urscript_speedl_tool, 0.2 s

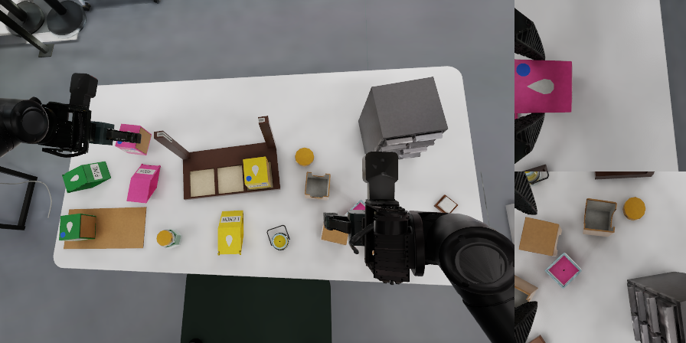R 116 693 69, 1 97 25, 100 0 -4, 95. L -491 772 309, 4 97 25, 99 0 -16, 62. Camera 861, -15 96 24, 99 15 0

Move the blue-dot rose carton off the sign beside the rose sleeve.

speedl(in_tool([0.000, 0.000, 0.000, 0.00, 0.00, 0.00]), a=5) # right
rq_move(0) # right
speedl(in_tool([-0.003, 0.000, 0.047, 0.01, 0.09, 0.00]), a=5) # left
rq_move(106) # left
